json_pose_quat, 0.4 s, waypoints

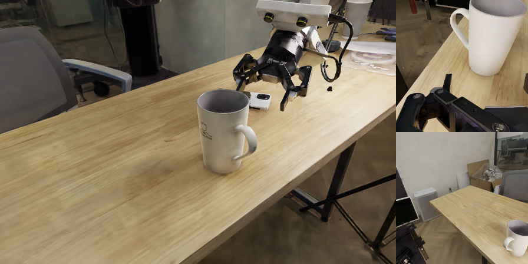R 484 -198 79, -23 87 -44, 96 27 4, 84. Camera 209 195 332, 63 -54 -56, -68 -74 -5
{"arm": {"position": [0.484, -0.198, 0.079], "rotation": [0.412, -0.503, -0.682, -0.335], "gripper": 0.084}}

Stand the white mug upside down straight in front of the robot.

{"arm": {"position": [0.483, -0.119, 0.043], "rotation": [0.447, -0.509, -0.647, -0.350]}}
